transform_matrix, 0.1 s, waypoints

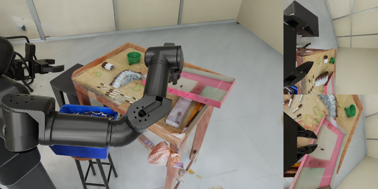R 634 -381 98, 60 12 -79, 31 -95 9, 22. L 473 226 99, 94 -16 -31, -16 -99 3, 94. Camera -141 -671 695, 66 39 -64, 51 -86 0
right matrix: 0.733 0.313 0.604 0.634 0.301 -0.945 0.125 -0.381 0.610 0.090 -0.787 0.098; gripper: 0.022
left matrix: 0.308 -0.155 0.939 0.473 -0.021 -0.988 -0.156 0.226 0.951 0.028 -0.308 0.099; gripper: 0.094

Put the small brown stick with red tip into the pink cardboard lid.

right matrix: 0.663 0.516 0.542 0.588 0.445 -0.854 0.269 -0.348 0.602 0.063 -0.796 0.083
